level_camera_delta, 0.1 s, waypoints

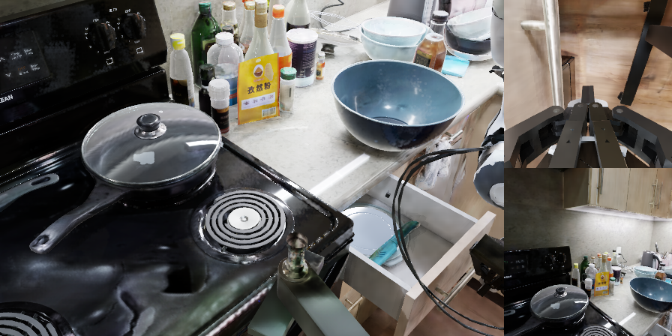R 442 745 555, -13 98 12, 69 18 -70, 0. Camera 667, 0 63 78, 100 0 0

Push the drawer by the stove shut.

R470510540508503507500
